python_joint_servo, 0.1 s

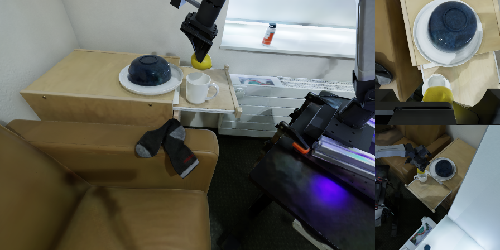R joints 17 124 106 -51 -6 -15, 441 143 148, 31 20 -93, 54 -84 0, 57. Camera 92 573 390, 46 -51 -72, -70 -71 6
arm.servo_j([0.302, 2.158, 1.844, -0.897, -0.097, -0.253])
arm.gripper.move(0.057)

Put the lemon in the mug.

arm.servo_j([0.309, 2.183, 1.763, -0.767, -0.088, -0.249])
arm.gripper.move(0.051)
